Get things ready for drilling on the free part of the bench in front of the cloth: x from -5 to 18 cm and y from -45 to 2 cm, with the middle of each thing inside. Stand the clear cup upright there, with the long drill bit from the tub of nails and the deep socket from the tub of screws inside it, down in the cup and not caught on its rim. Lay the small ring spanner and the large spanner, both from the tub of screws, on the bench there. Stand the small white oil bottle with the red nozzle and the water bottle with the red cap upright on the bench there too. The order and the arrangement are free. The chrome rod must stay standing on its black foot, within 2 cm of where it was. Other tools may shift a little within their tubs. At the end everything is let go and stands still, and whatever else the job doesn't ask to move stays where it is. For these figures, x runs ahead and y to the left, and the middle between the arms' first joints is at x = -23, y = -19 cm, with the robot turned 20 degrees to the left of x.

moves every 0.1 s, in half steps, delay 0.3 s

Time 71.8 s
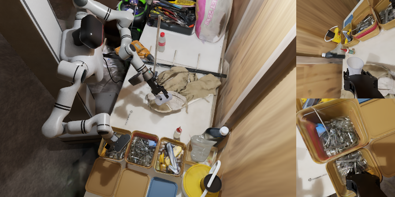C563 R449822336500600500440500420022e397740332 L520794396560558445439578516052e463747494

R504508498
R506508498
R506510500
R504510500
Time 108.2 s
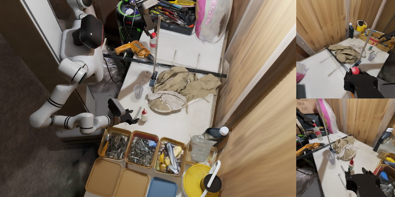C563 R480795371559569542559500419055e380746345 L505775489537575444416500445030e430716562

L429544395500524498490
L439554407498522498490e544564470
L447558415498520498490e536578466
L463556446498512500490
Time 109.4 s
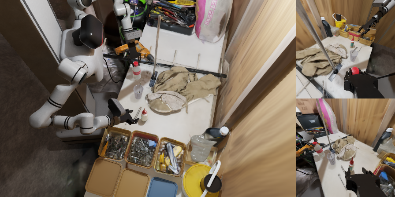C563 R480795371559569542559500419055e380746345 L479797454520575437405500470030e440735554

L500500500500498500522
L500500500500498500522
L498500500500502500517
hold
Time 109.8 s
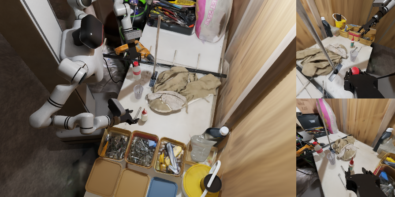C563 R480795371559569542559500419055e380746345 L479797454520575436405500470030e440735554

hold
hold
hold
hold
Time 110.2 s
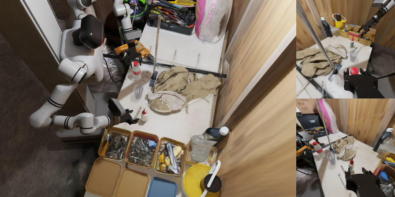C563 R480795371559569542559500419055e380746345 L479797454520574436405500470051e440735554

hold
L496484514
L492468528
L485462548
L479460562
L483470556
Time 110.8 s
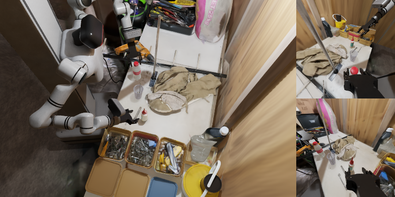C563 R480795371559569542559500419055e380746345 L479795455520574436404500470051e439732556

L488482544
L492492522
L494500508
hold
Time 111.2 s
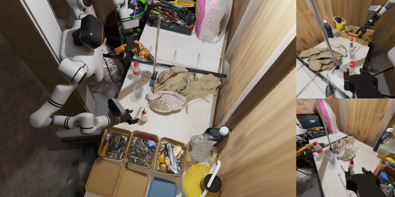C563 R480795371559569542559500419055e380746345 L476787465520574436404500471051e430724561

hold
hold
hold
hold
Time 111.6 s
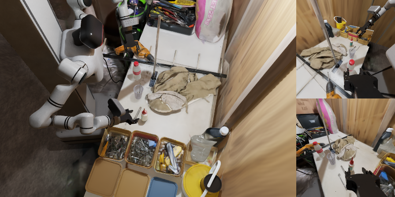C563 R480795371559569542559500419055e380746345 L475787467520575436405500470051e428722563

hold
hold
hold
hold
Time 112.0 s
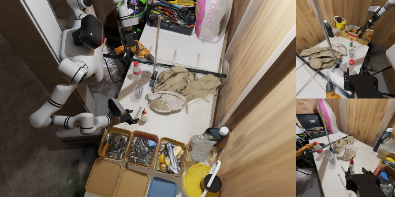C563 R480795371559569542559500419055e380746345 L475787467520575436405500470051e428723563

hold
hold
hold
hold
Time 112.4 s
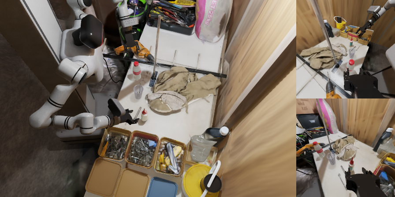C563 R480795371559569542559500419055e380746345 L475787467520575436405500470051e428723563

hold
hold
hold
hold
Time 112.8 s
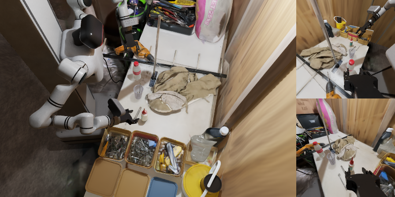C563 R480795371559569542559500419055e380746345 L475787467520575436405500470051e428723563

done
